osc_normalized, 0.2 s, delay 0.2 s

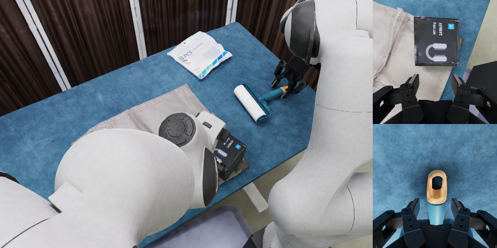R 468 -557 28, 1 42 -91, -100 1 0, 52. L 276 -129 146, 17 -33 -93, -89 -45 0, 52. Camera -53 94 903, 51 -25 -83, -44 -90 0

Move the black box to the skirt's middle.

[0.002, -0.004, 0.011, 0.000, 0.000, 0.000, -0.23, -0.006, 0.004, 0.004, 0.003, 0.003, 0.000, -0.23]
